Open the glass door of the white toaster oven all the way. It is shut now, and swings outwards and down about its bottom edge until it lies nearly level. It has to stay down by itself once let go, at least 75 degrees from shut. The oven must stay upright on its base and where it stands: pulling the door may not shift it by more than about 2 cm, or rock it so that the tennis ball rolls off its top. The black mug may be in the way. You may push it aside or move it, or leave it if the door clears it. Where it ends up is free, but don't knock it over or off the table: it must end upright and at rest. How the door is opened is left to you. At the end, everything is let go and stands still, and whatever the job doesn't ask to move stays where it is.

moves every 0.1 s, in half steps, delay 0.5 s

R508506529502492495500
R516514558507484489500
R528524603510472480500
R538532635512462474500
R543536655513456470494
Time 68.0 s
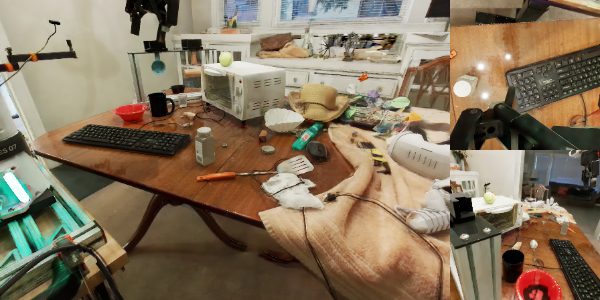C529 R450509408470595490417480553088e377417344

R549536661514452467494
R555536661514452467493
R559534659514452467500
R559534659512452468500
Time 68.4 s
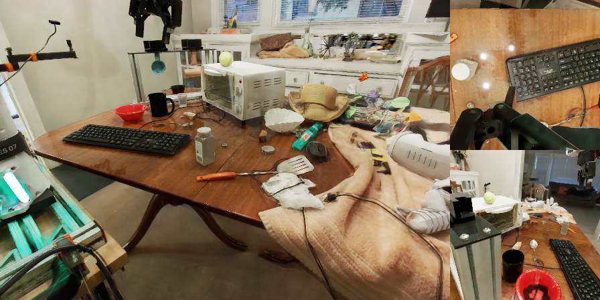C529 R453511419479597492411484544088e379417347

R560534661511452466500
R559534664513452466500
R557534666513452466500
R558534668514452467494
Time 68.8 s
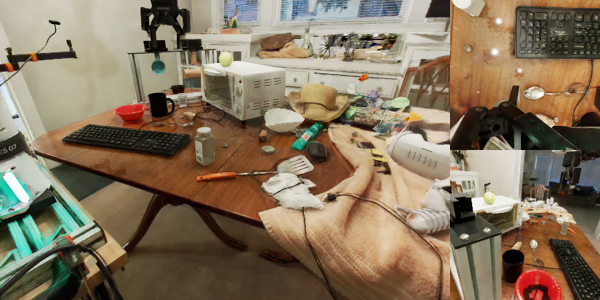C529 R457516440494600497403495524081e384417355

R558536668512452468494
R555532653511456471494
R549530637510462473500
R540522607507470478500
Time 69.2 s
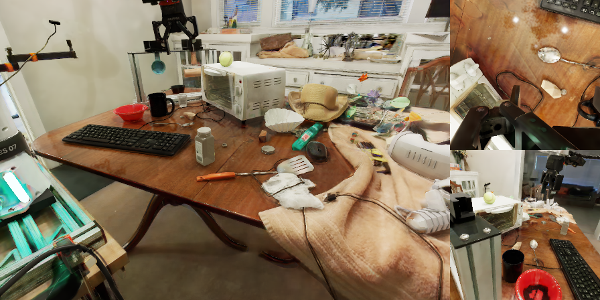C529 R464521463511599506401511502080e390419367

R533514582505478483500
R523504553502484489500
R518498532502490493500
R511496519501494496500
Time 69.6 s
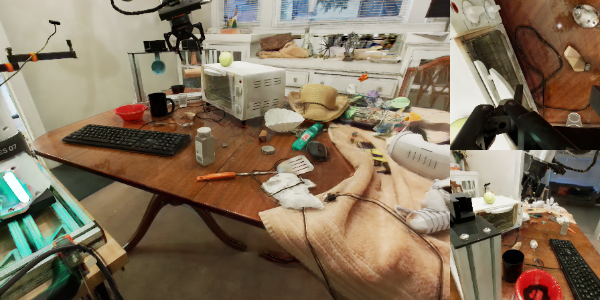C529 R470527485524596517405527482073e395423379

R509496514501494496500
R508496512
R508498510
R505498509
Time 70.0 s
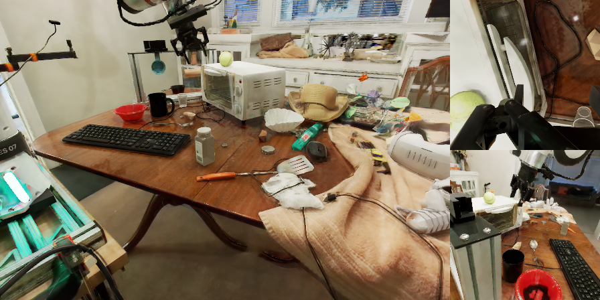C529 R473530496529593522410534474073e399427386

R505500507
R504502505
R501502502
hold
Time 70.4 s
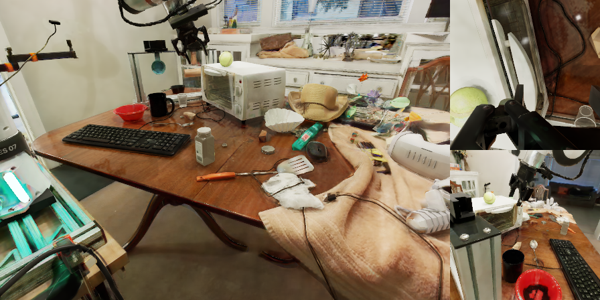C529 R474529497529593523411535472073e399427387

hold
hold
hold
R512512510500494489500
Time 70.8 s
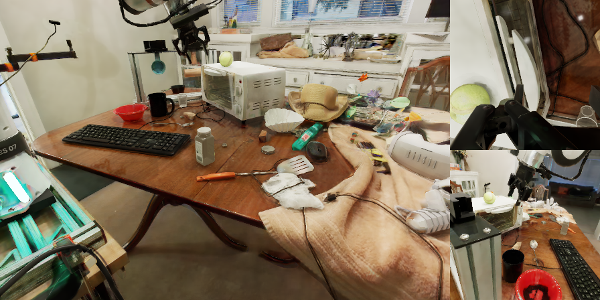C529 R475529498530593523411536471073e400428387

R525526523501488480500
R535542532503482471500
R541556536504482469500
R541560538503482467500
R540556541503482467500
R534548535505490477500
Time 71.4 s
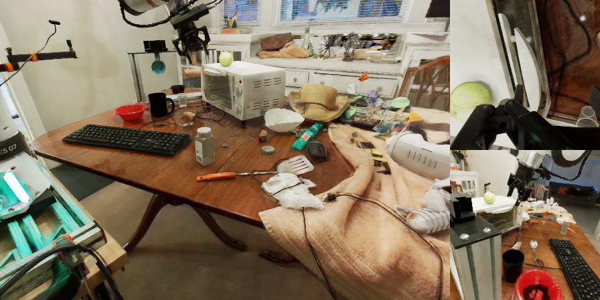C529 R476529499533591525414540468073e400429389

R527540529503498486500
R522528520504502494500
R518520515503504497500
R515512512504506499500
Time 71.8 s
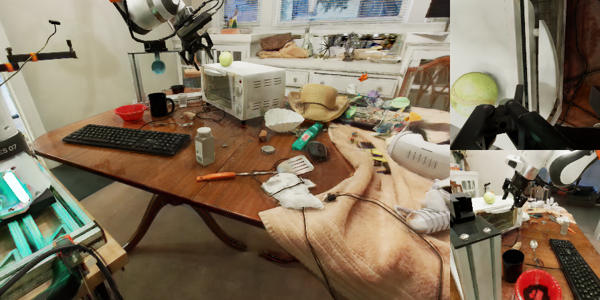C529 R482538504545584530427554458073e403433394

R511510507504506499500
R508508506504506499500
R508508504504506499500
R505508502502506499500
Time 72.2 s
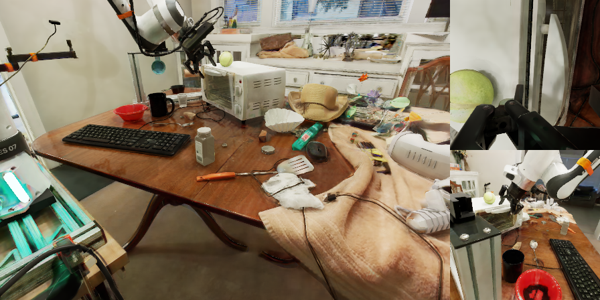C529 R484544507548582532431558455073e404437400

R505506502502506499500
R503506501502506499500
R500506500504506499500
R497506497504506499494
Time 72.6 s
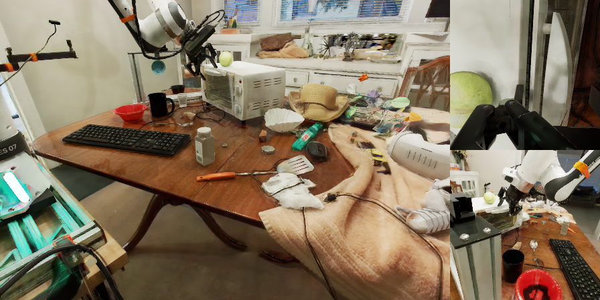C529 R485546508548581533432558456073e405439401

R494508494504506499494
R490506491503506501487
R487504488503506501492
R479506482503506501489
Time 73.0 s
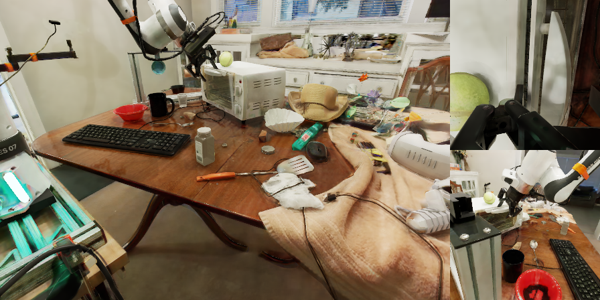C529 R485547508548582532432558455073e405439402

R467512474501506502500
R451516464501506504500
R434522453499506504500
R422528443498506507500
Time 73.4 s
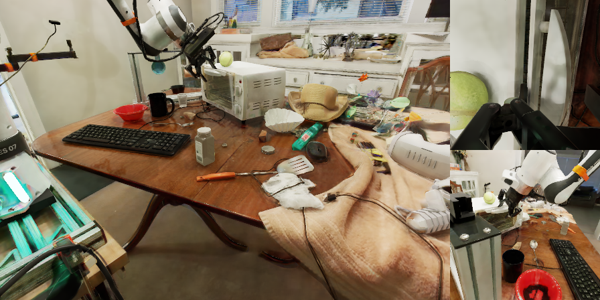C529 R485547509549581533432559456058e404439403

R415530435499506509500
R414536431496506512500
R412538427495506515500
R418540430493506517500
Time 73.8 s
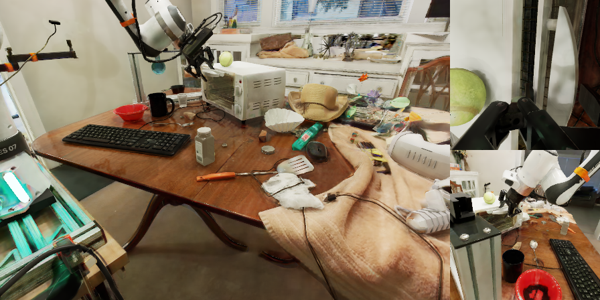C529 R483548508550580533433560456054e402439403

R423540434493506517500
R429544438494508519500
R432548441494508519500
R438552446494508519500
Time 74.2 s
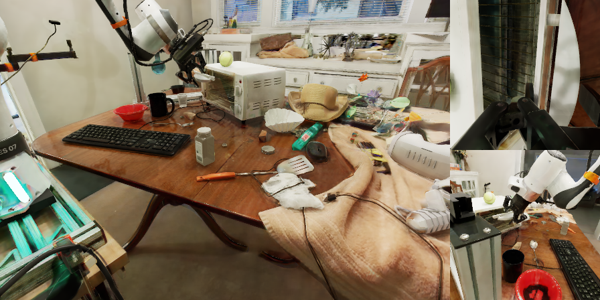C529 R474553503548582532432558455054e398437402

R441554449494506519500
R458536460497506514500
R467536467496504512500
R473536473496504512500
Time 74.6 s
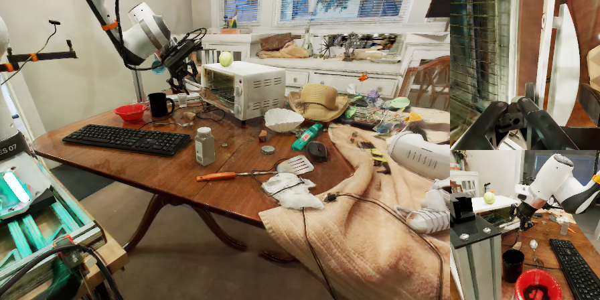C529 R464561497543586528429551452054e397436401

R479530478497504510500
R484532478497502510500
R484530480497502510500
R485526482497502510500
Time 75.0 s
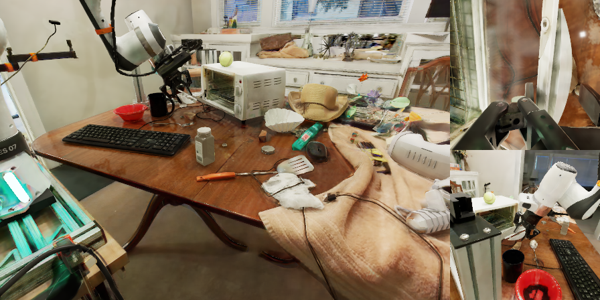C529 R457569492537590524425544452054e398436401

R488524485498502507500
R491520486498502507500
R491520486498502507500
R492514488498502507500
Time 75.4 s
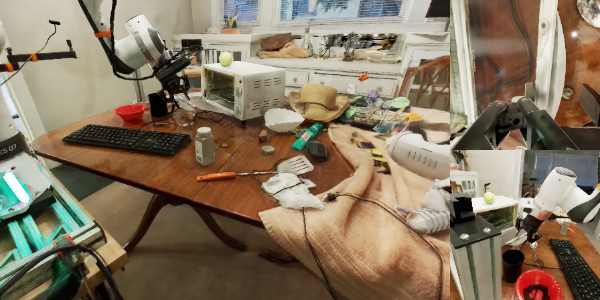C529 R455573490534591523423541451054e399437402

R494514489499504504500
R495514491499504504500
R495514491
R495510493
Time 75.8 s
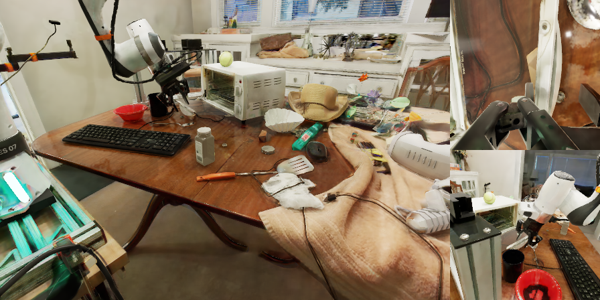C529 R453577489532592521422538450054e400438403

R496504495
R499500496
R499498496
R499500496
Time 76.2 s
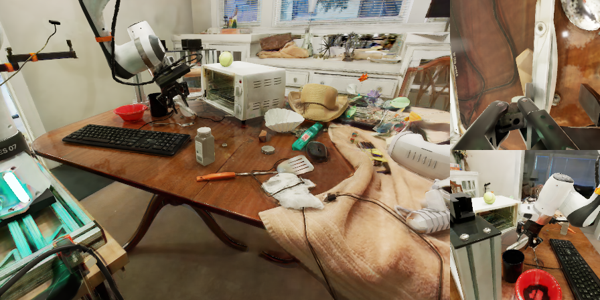C529 R453579488531593521422537450054e401439404

R497500497
R496500495
R496500495
R496500495
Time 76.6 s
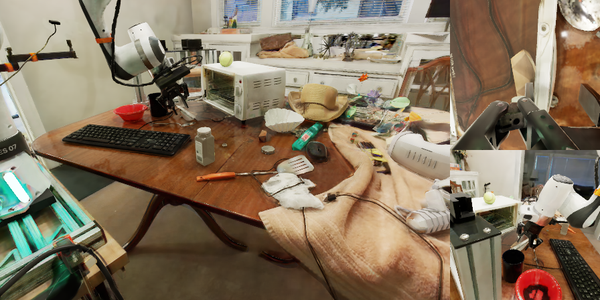C529 R452580488530593520421536451054e401439404

R498500494
R499498496
hold
hold
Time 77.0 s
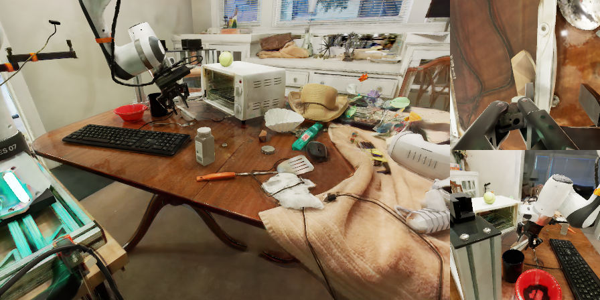C529 R452580488530593520420536452054e401439404

hold
R499474498
R497452497
R488408491498500501516
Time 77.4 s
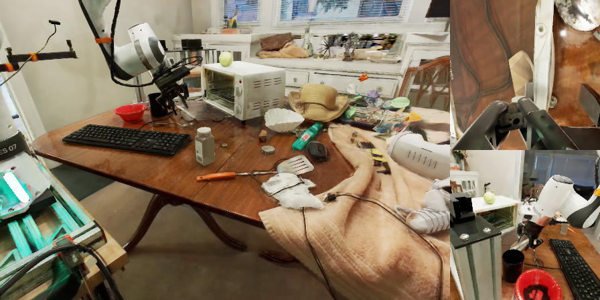C529 R452580488530593520420536451054e401439404

R481372481498500501516
R467348467496500499532
R456338454496500499522
R462382454496500499518
R473430461496502499512
R487474469
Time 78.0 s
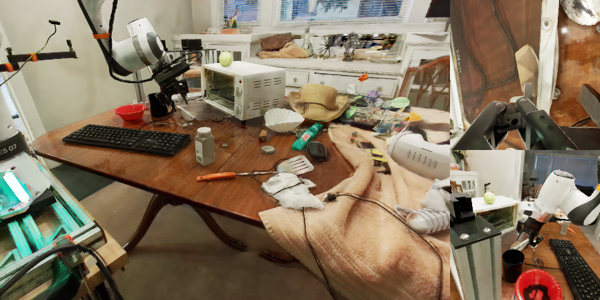C529 R451574489529593522420536451061e400436400

R496500478494502500500
R501506485494502502500
R503502490
R505498496
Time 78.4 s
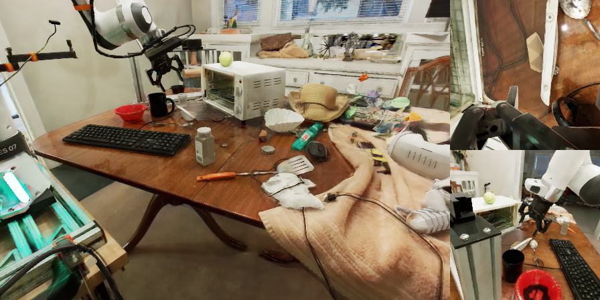C529 R447553487529593523421537451086e395426387

R504496499
R503496503
R501494504
R502494506
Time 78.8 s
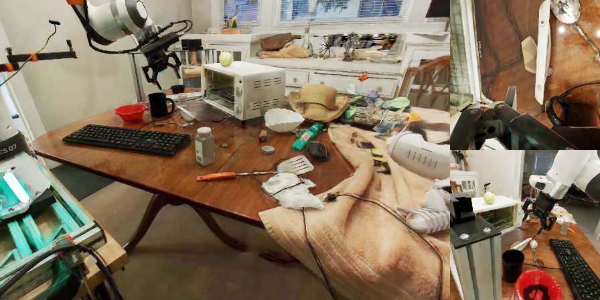C529 R445552484529593521420536451088e393424383

R502496506
R503498503
hold
hold
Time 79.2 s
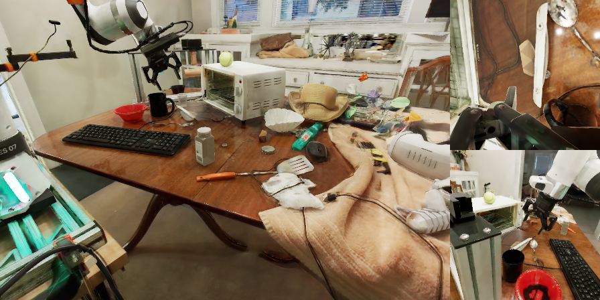C529 R445552483528594520420535451088e393424383

hold
hold
hold
hold
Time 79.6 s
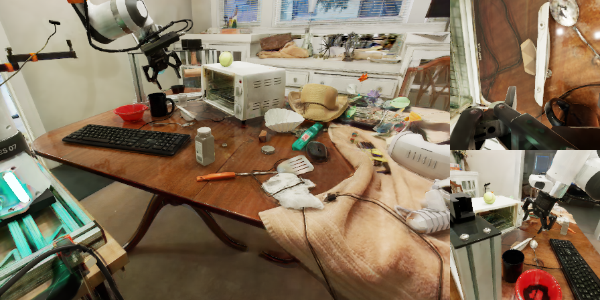C529 R446551484529594520420535451088e393424383

hold
hold
hold
hold
